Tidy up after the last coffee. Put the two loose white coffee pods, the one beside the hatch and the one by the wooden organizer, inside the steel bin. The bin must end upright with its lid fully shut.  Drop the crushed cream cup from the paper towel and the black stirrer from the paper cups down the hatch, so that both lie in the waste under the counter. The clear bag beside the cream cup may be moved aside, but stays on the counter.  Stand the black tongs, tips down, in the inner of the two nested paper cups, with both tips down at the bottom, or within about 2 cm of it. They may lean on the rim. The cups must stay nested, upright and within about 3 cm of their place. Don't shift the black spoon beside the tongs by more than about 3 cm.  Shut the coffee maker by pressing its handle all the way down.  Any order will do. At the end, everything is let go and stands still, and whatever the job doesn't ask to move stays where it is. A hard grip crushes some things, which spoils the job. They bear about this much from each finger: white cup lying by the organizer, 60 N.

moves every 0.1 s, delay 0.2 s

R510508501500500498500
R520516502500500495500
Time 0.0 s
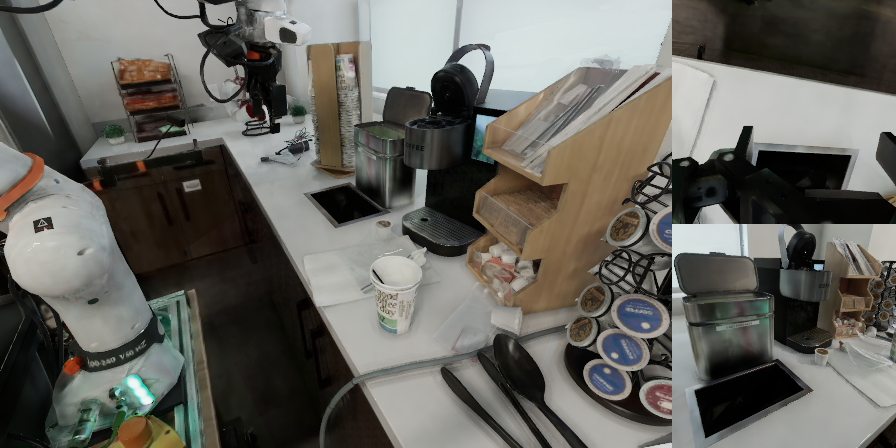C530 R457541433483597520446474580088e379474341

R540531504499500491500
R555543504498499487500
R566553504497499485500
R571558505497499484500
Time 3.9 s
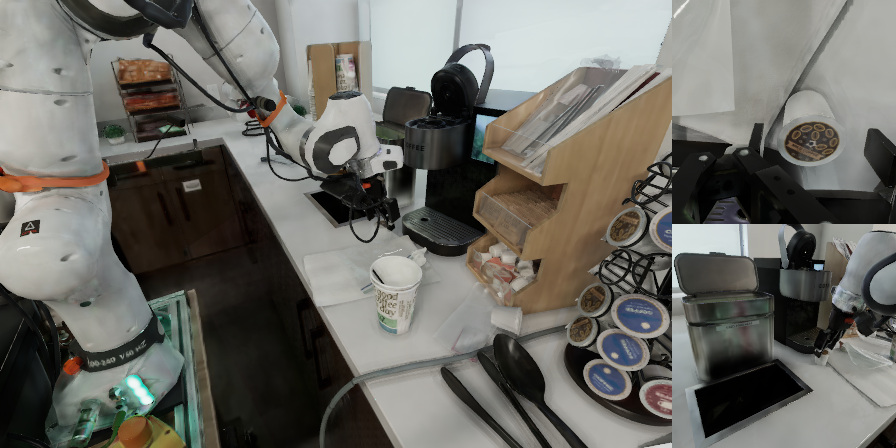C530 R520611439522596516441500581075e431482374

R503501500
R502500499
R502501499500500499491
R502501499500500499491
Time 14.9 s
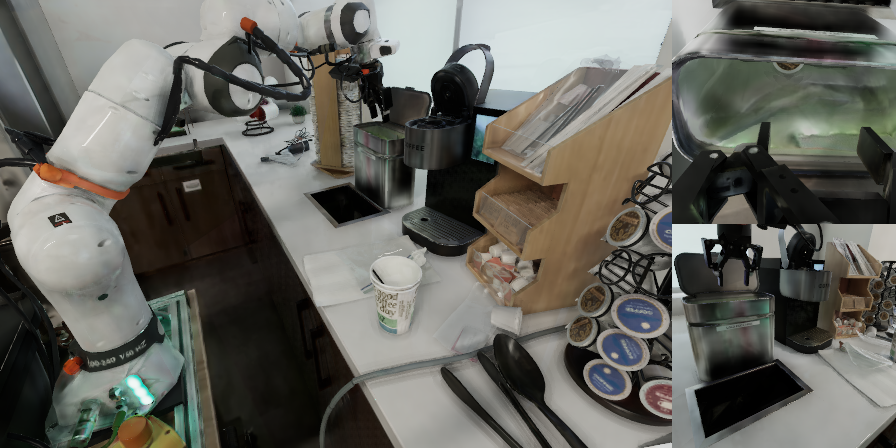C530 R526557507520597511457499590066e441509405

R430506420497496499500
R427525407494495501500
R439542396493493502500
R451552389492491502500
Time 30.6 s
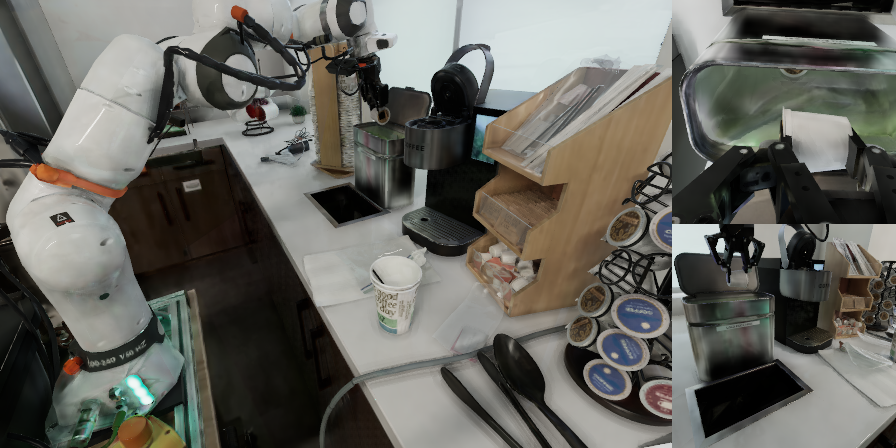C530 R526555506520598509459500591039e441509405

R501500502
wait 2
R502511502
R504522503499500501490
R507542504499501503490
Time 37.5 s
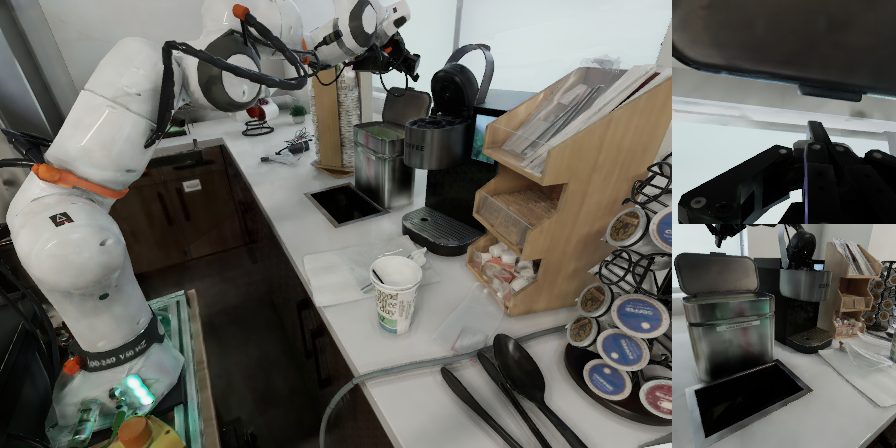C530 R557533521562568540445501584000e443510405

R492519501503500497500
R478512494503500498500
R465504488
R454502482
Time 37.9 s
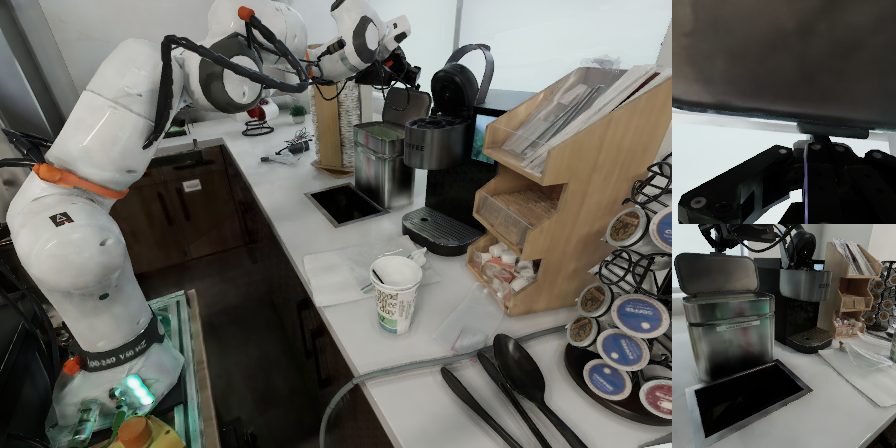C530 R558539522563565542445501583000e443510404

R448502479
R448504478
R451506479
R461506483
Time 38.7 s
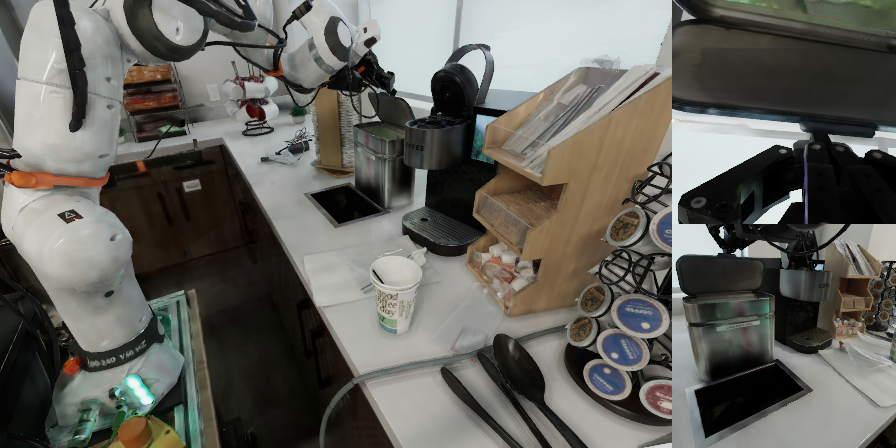C530 R538540513564566541446501584000e430490394

R496499506
R497498508502499498500
R497499507
R499498506
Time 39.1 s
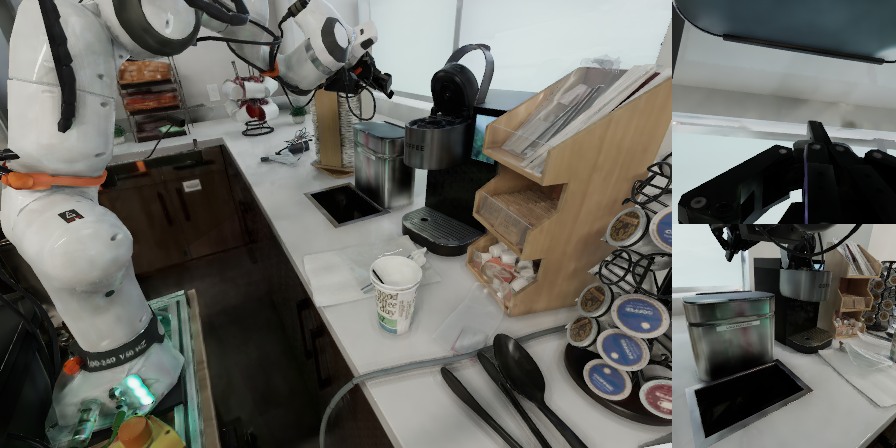C530 R536541512564565541446500584000e428489392

R500499504
R502499502
R502500501
R502500501
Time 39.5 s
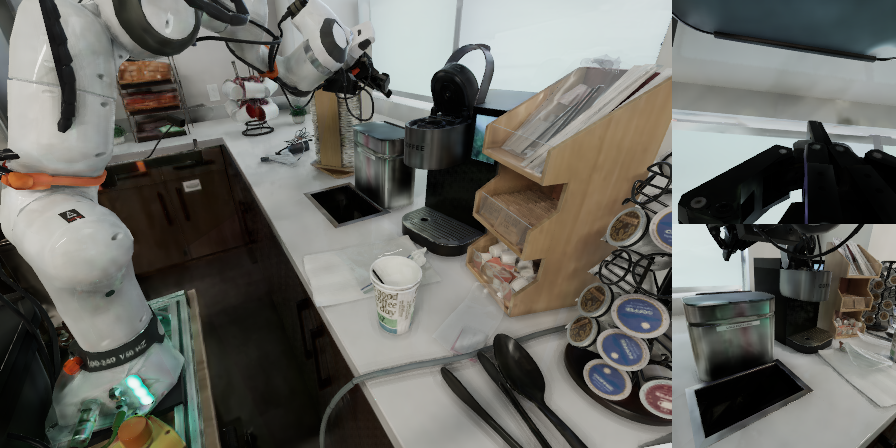C530 R535541513564564542445500584000e428489392

R502500502
R501500502
R501500502
R501500502
R501500502
R501500502
R501500502
R501500502
R502500502
R502500501
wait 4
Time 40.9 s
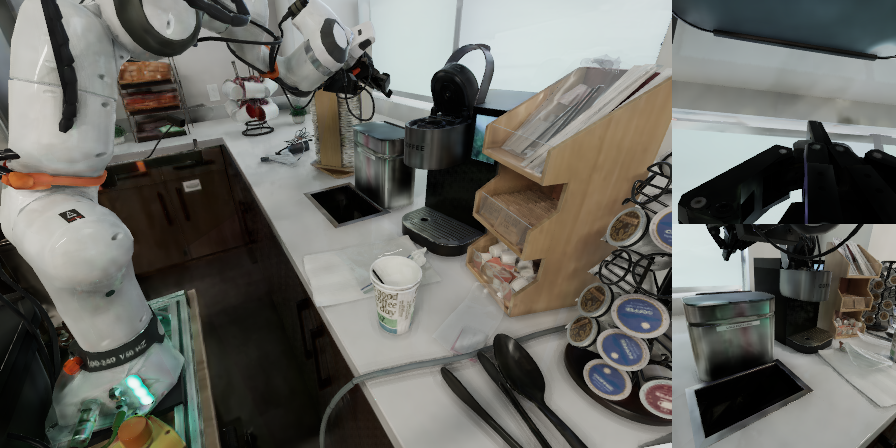C530 R536541513564564542445500584000e428489392

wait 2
R501488497
R501475494
R503454488499500502500
R502437481497500503500
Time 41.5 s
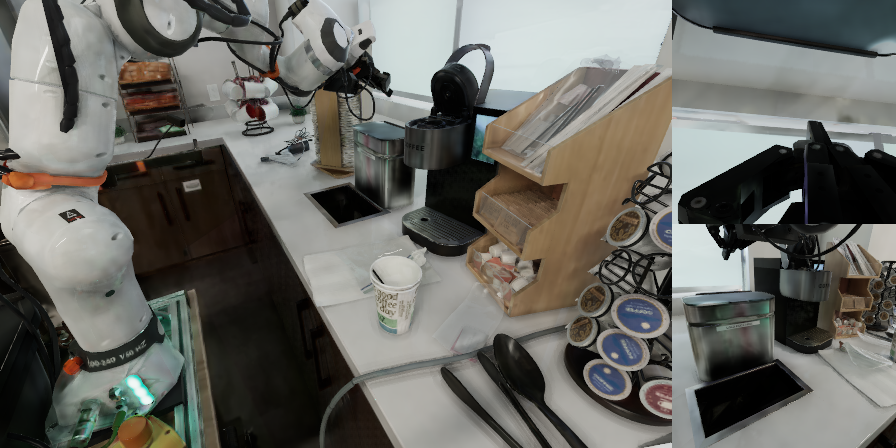C530 R536539514564564542445500584000e428489392

R505429472496500504500
R508429465496499504500
R518442456497498505500
R526455450497498505500
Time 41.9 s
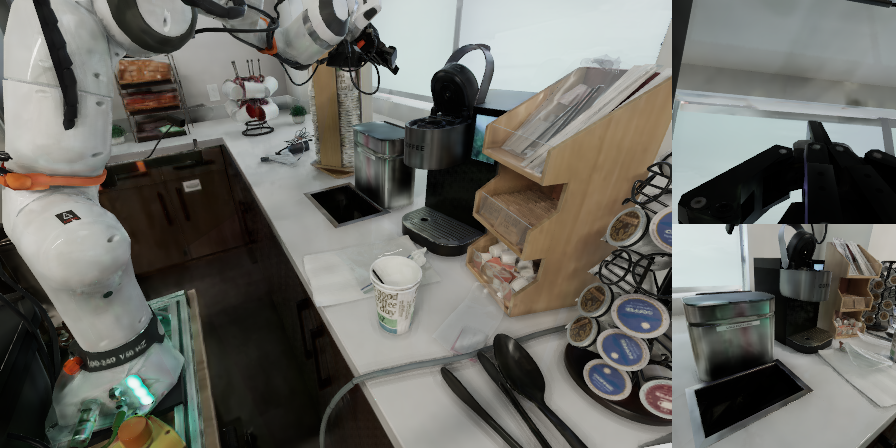C530 R540522509565564541447500585000e428487389

R536468443497498504500
R541476440497498504500
R543479439497497504500
R543479439497497504500
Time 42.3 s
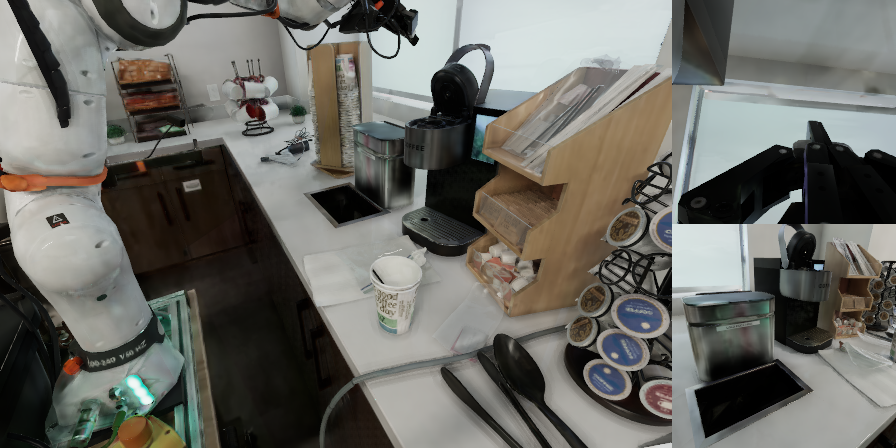C530 R552506493565566539448499586000e429485384

R546483448498496504500
R550488457498496503500
R550499474499496503500
R549508488500496502500
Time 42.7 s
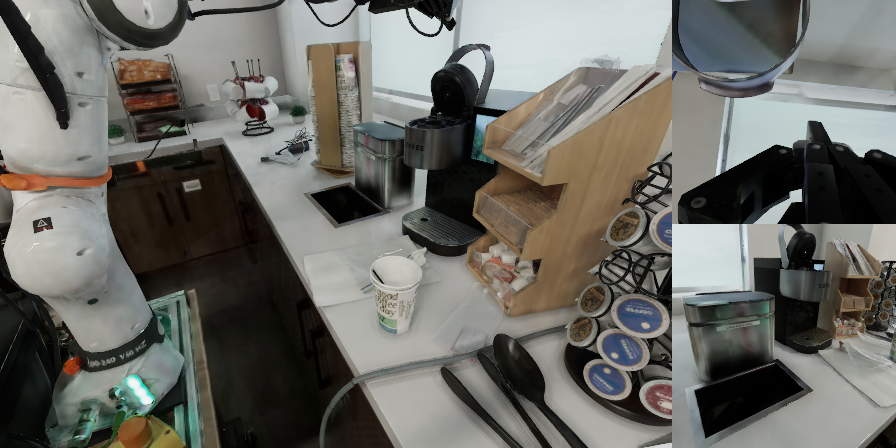C530 R568499472564568537450500586000e435486380

R538518501500495502500
R528523508501495501500
R515528511501495501500
R507529511501496501500
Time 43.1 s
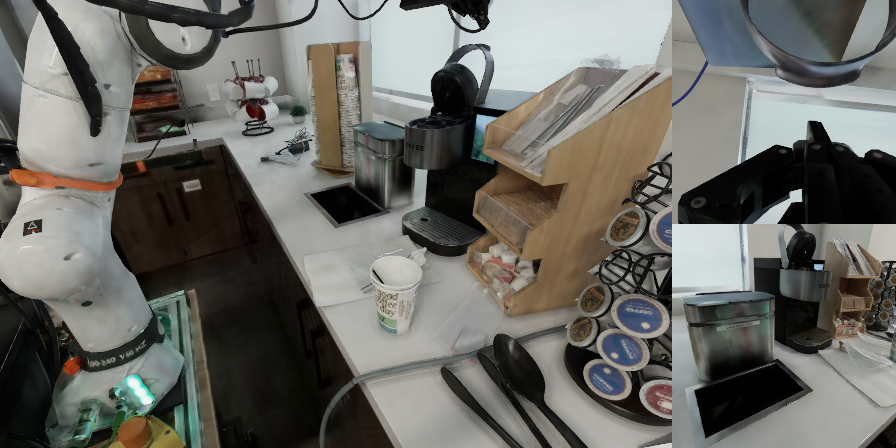C530 R582502464563569536450501586000e444493381

R493522504501496501500
R480517497500496502500
R466510488499496504500
R454504480498496507500
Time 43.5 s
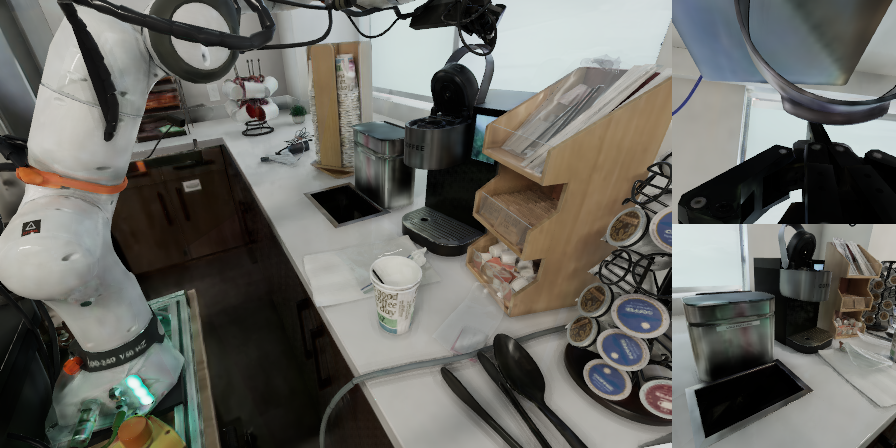C530 R586511465562570536449501586000e447496382

R444497474495496511500
R438496470492496516500
R435498469490496519500
R436499470490496519500
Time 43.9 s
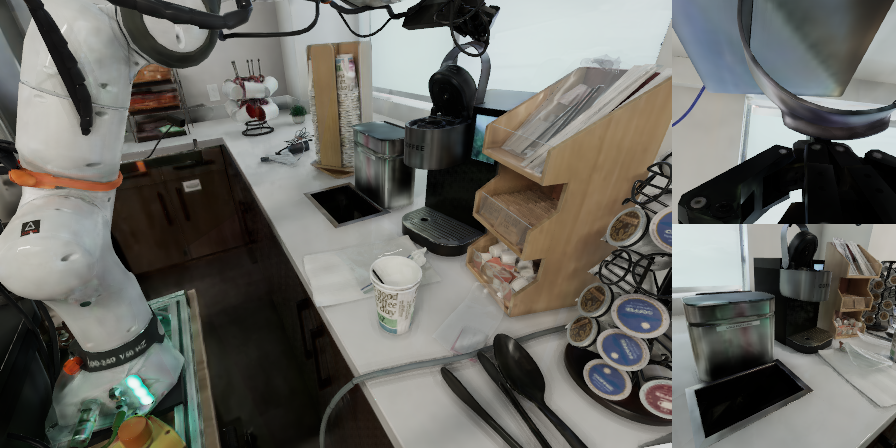C530 R580511461560573535449501586000e442491379

R438505472490496519500
R440511473490496519500
R442518474491496519500
R443522475491496518500
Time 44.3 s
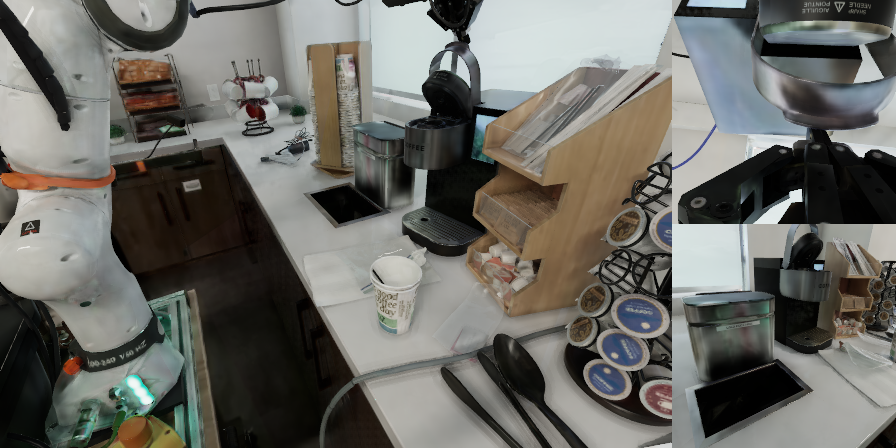C530 R566509452547585526449501586000e436485376

R446527476492496517500
R447531476492496517500
R449535478492496517500
R451538479492496517500
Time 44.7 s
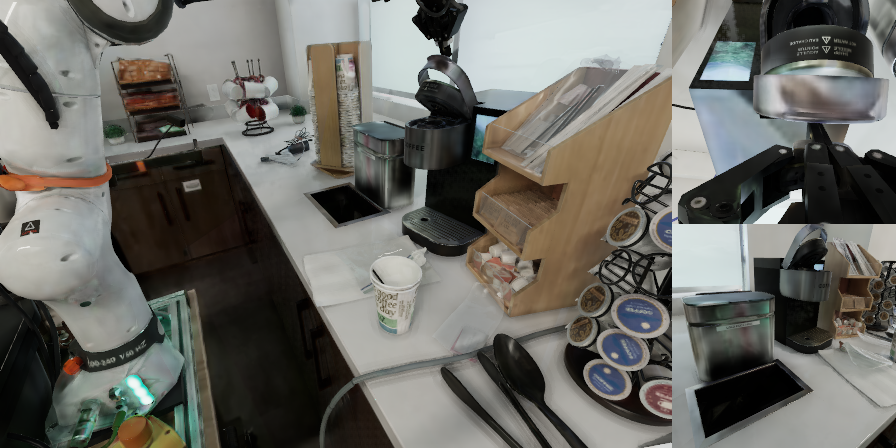C530 R555515445533593518449502586000e434483374

R455540481493496517500
R459541483493497516500
R465538487495497513500
R470534490497497510500
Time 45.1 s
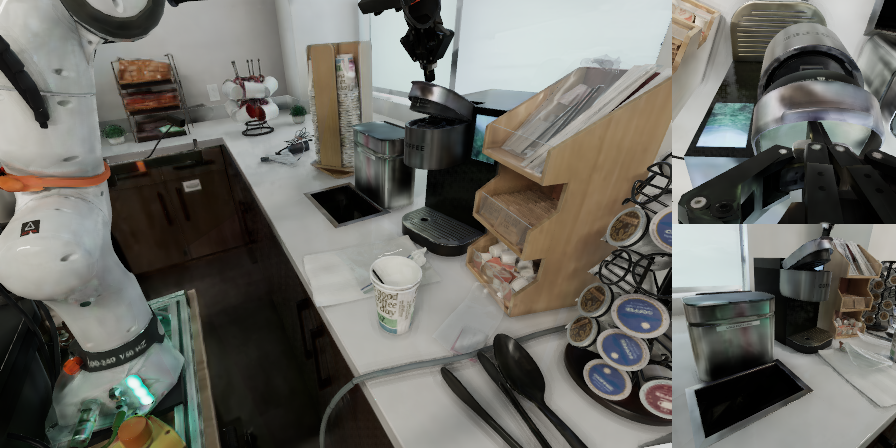C530 R546526440519598509449502586000e432482373

R475532492498497507500
R477530494499497506500
R480524495500497504500
R483519497501497503500
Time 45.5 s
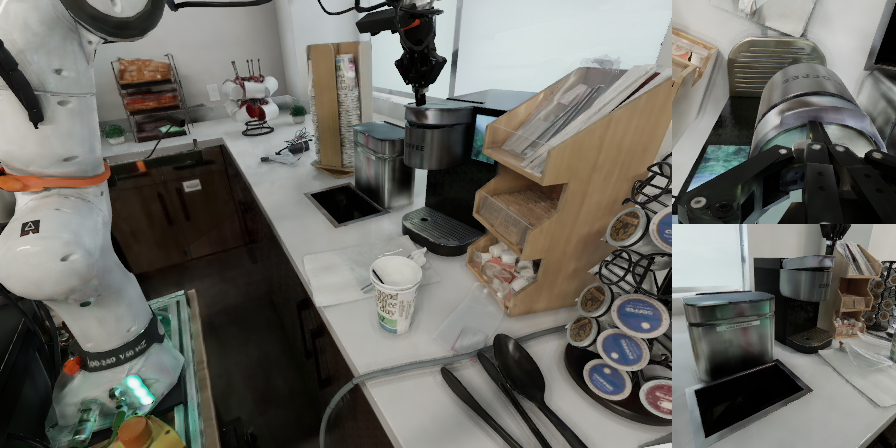C530 R541536437511599504449502586000e432482373

R483518497501497503500
R483518497501497503500
R483518497501497504500
R483518497501497504500
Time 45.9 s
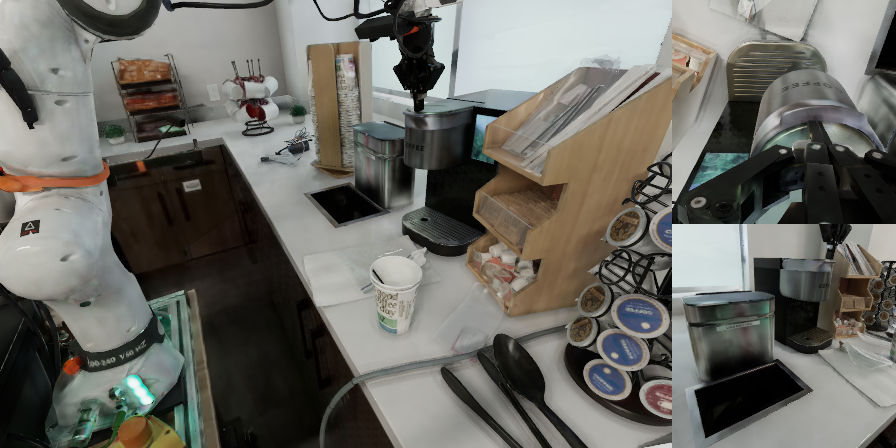C530 R541538437511599504449502586000e431482373

R483518497500497504500
R483518497500497504500
R483518497500497504500
R483518497500497504500
R478508492500497504500
R472498487500497504500
R465486477500497504500
R459474470500497504500
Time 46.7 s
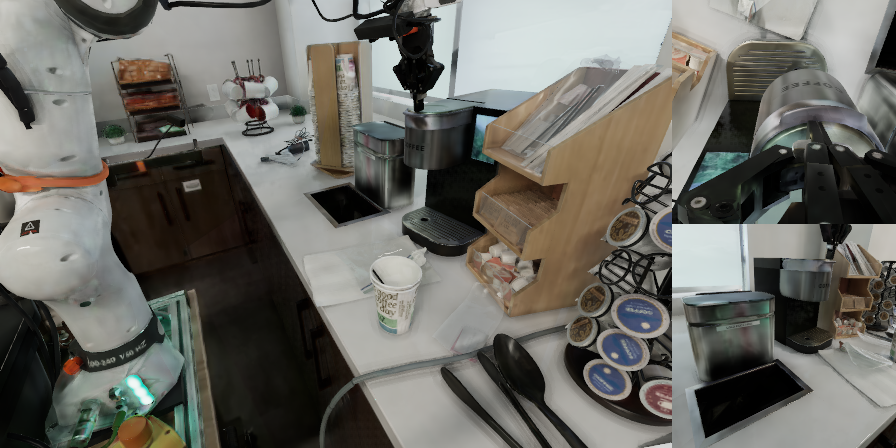C530 R540538437511599504449502586000e430481372

R460479458501502504500
R462491449501506503500
R466515440502511504500
R468534435502516504500
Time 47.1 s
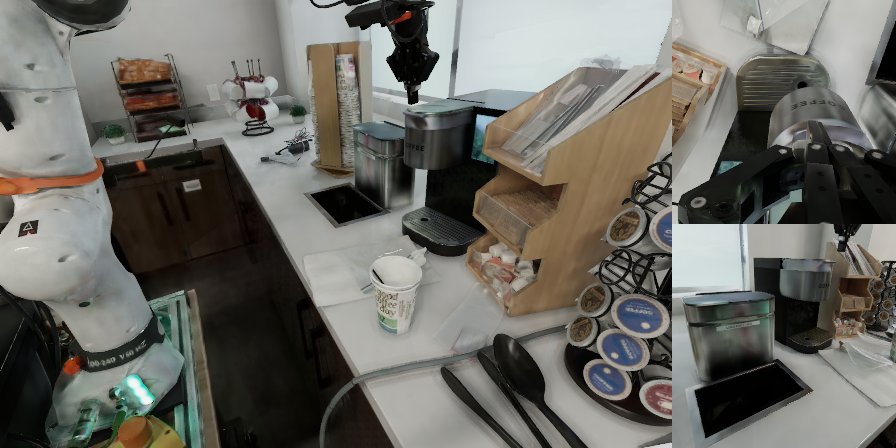C530 R536532429510599503450503587000e425478368

R475554448502517503514
R480568463503516502511
R485580482503515502521
R488586493503514501512
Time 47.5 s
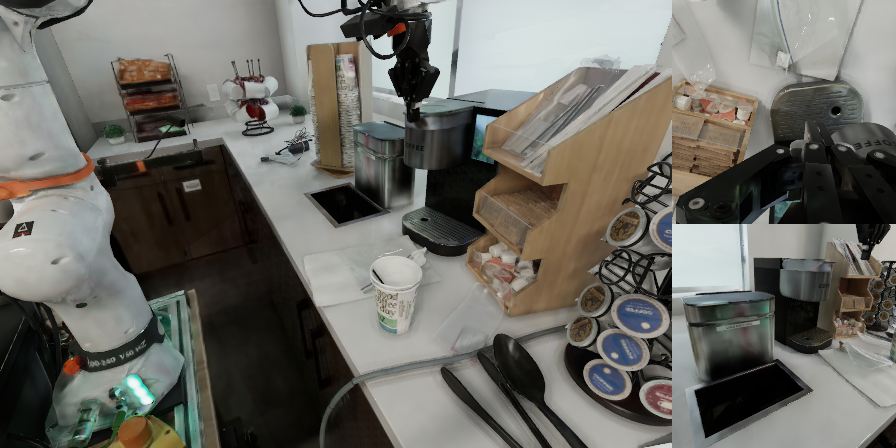C530 R533540411509600501464502593007e418475362

R492589499502514501522
R496590500502514501513
R500589500502514501524
R502588500501514501517
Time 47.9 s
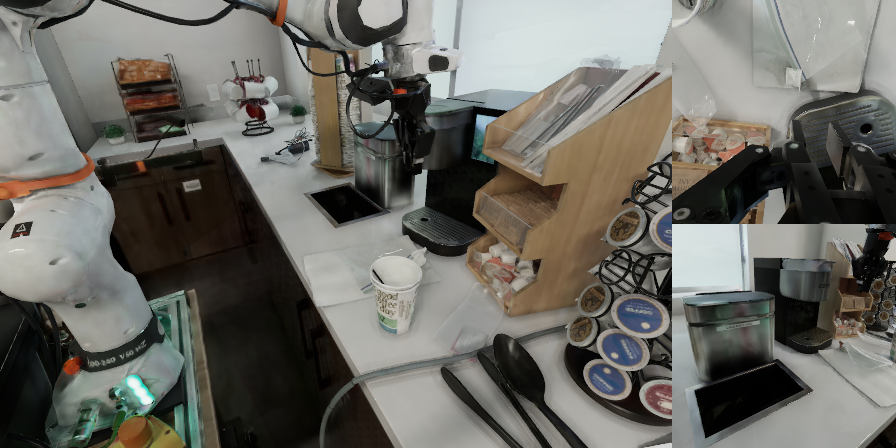C530 R533564408508600501478501597027e419475362

R503581500501511501512
R504573502501508501500
R504560502501504501500
R503549502
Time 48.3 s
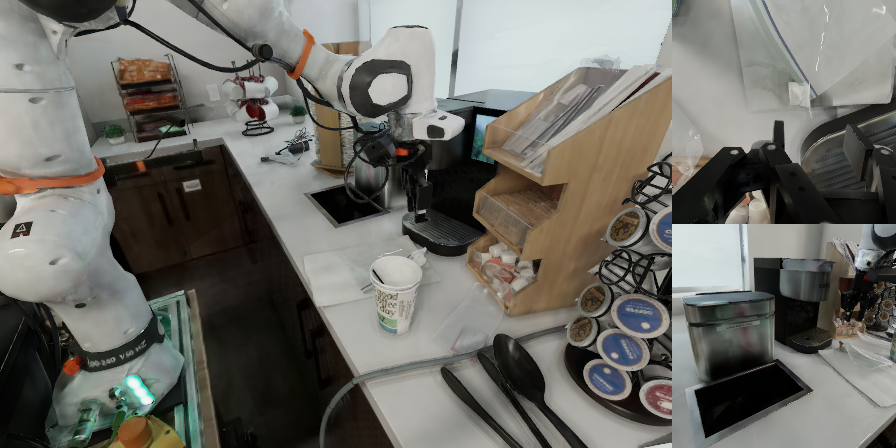C530 R536590408508600500490501599049e429479366

R501533502
R499522502
R498510501
R497503501
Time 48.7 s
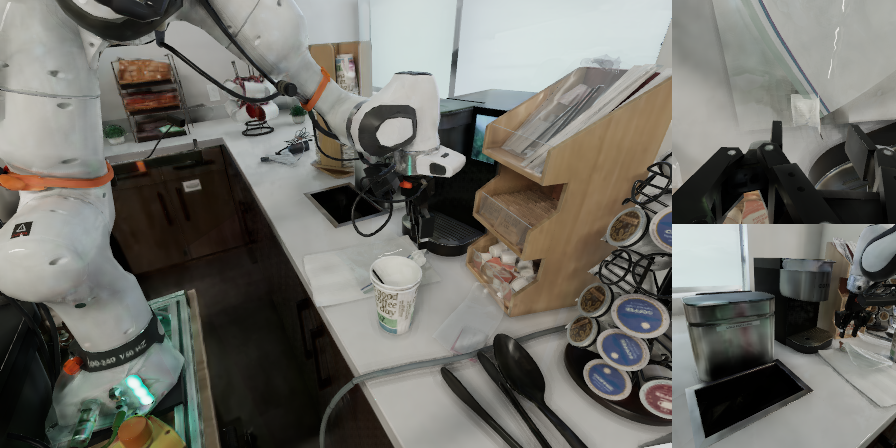C530 R538605408508600499491501600051e436484369

R497500501
R496500501
R496501501
R496501501
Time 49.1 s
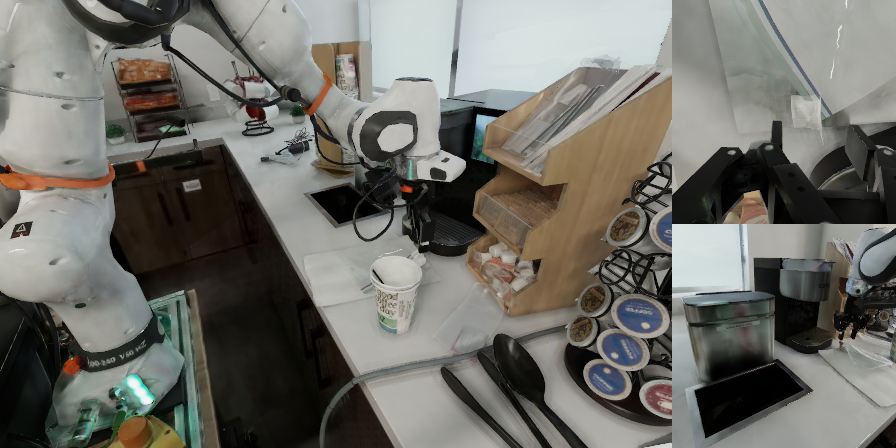C530 R539607409508600500491501600051e437484370

R496501500
R496501500
R496501499
R496501499
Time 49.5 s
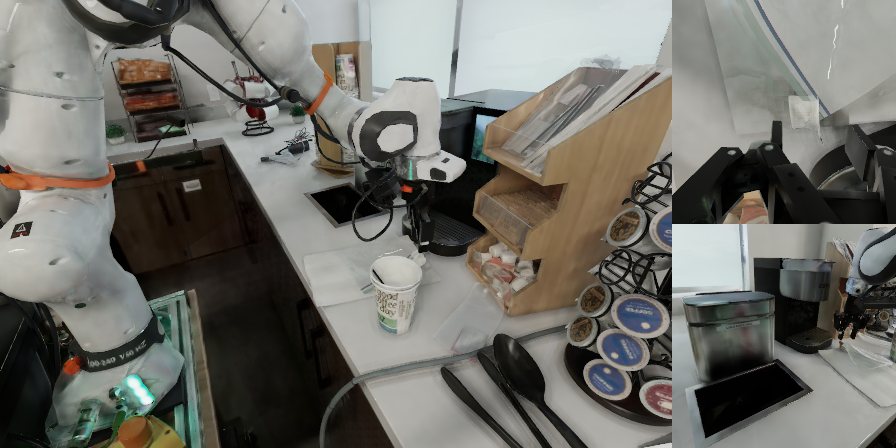C530 R538607409507600500493500600051e437484370

R497500499
R498499500
R499499500
R499498500
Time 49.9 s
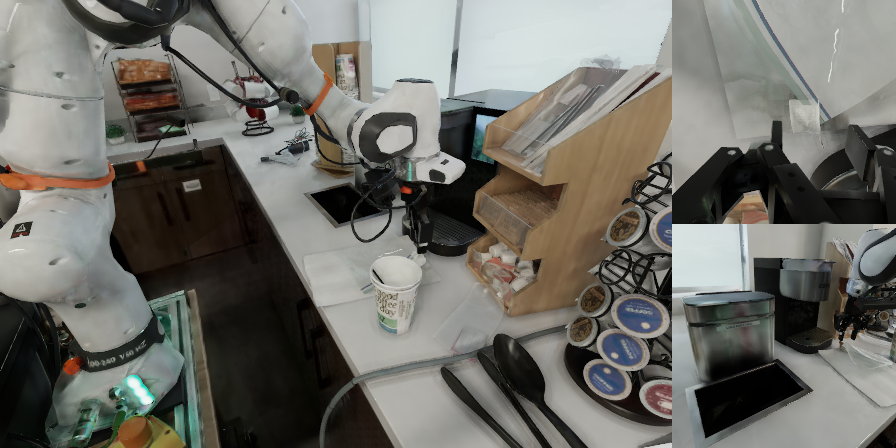C530 R538608409507600500493500600051e437484370

R499498500
R499498500
R499498500
R498498500
R498498500
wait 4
